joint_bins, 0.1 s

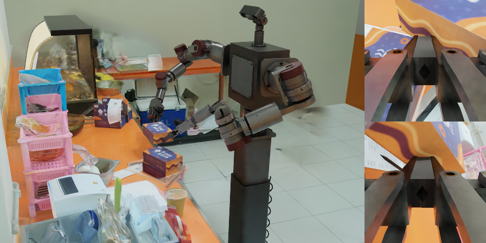R joints 102 -19 -121 -95 -26 -31 28, 391 -314 152, 44 83 -35, 58 4 82, 0. L joints 23 94 10 -90 -12 64 -84, 378 -106 157, 53 -57 -62, -74 -67 -1, 0. Camera 936 1678 932, -32 -88 -34, -94 34 0

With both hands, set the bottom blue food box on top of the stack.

135 126 125 128 122 126 134 0 129 127 127 124 129 132 127 0
